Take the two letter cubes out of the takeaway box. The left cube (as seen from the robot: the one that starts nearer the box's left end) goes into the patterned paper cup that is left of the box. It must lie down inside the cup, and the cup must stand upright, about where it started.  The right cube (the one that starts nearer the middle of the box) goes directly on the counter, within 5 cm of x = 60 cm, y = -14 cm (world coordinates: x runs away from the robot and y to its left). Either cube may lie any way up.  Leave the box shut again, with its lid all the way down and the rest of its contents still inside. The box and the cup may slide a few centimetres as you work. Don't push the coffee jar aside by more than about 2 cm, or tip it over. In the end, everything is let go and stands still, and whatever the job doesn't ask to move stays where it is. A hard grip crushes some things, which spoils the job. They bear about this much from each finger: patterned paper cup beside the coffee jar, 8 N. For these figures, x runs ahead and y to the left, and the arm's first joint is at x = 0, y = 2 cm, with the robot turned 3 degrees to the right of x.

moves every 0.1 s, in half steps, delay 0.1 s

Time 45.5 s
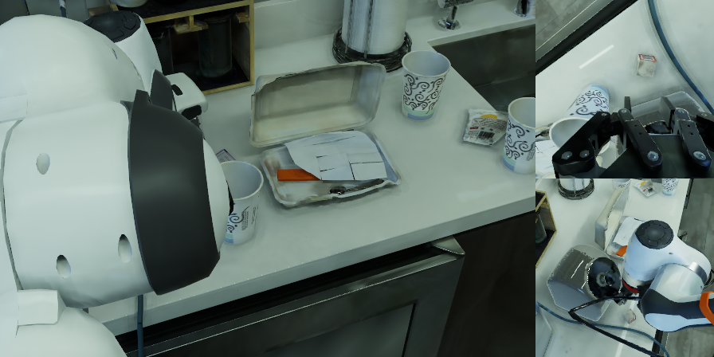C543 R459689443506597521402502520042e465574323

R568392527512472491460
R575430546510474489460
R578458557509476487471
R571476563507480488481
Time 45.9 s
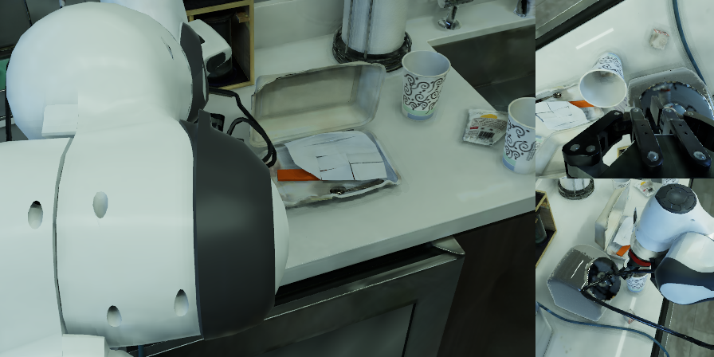C543 R467670447505595530400502509019e474571316

R545492551504486493491
R543496560506488492500
R547496569508486492500
R558492579510484491500
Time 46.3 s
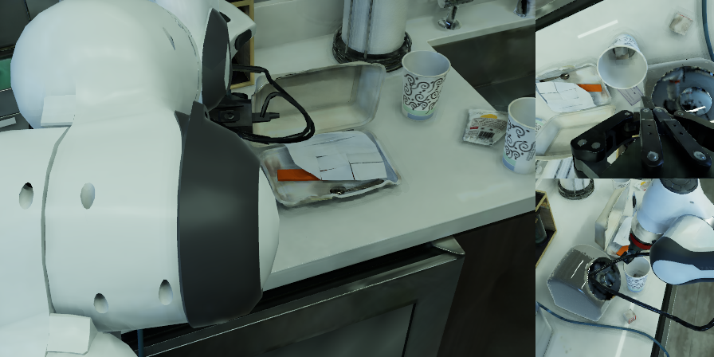C543 R476666455505594534400506499000e472572320

R548494562508488492500
R549492566508488492500
R546490571510486491500
R553486582511484493500
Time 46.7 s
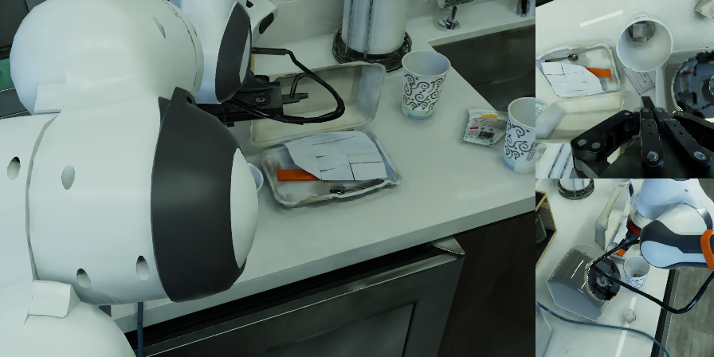C543 R483665463505593537401508493000e469574325

R542492564509488494500
R547492567509488494500
R548490571508486492500
R552486580510484491500
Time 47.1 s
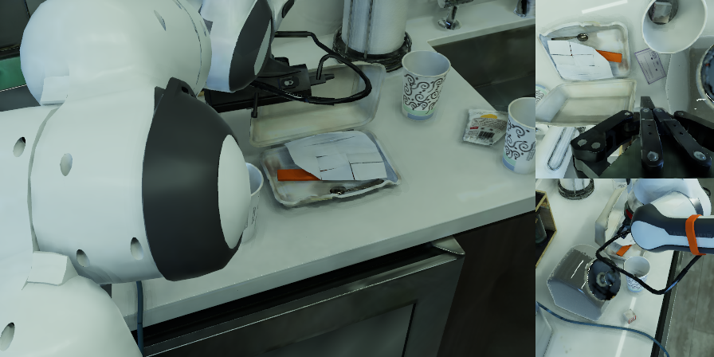C543 R491664473504591542402511486000e468578333

R542490564509490494500
R545490565509488494500
R546490571509486494500
R549486577509484494500
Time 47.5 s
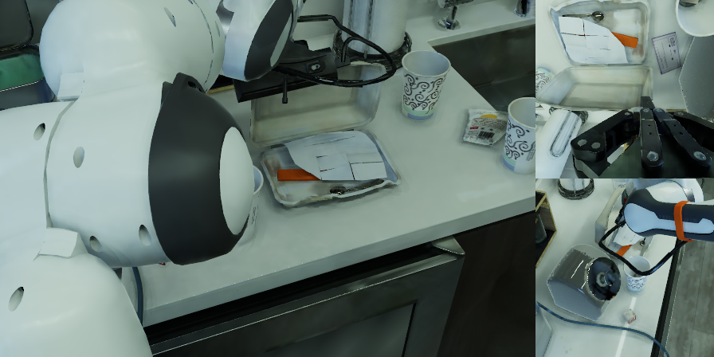C543 R498662482503589546403514480000e469582339

R542488562507488494500
R536490557505490495500
R527492551503490497500
R523490546503490497500
